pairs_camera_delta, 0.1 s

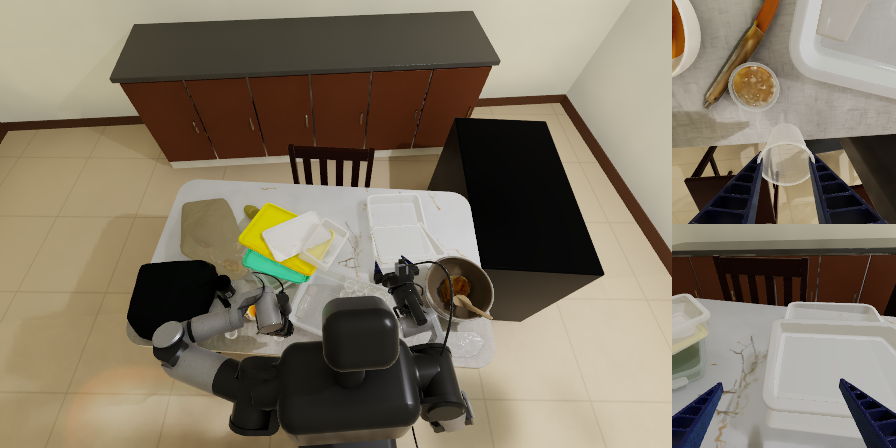R 206 138 1270, -23 -68 70, 97 -18 14, 103. L -206 403 1198, 0 52 85, 99 11 -6, 41. Camera 1330, 0 -52 -85

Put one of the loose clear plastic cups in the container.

L: position x=+3 y=-8 z=-7 rotation rx=+0.1 ry=+1.0 rz=+1.6 grip=-1
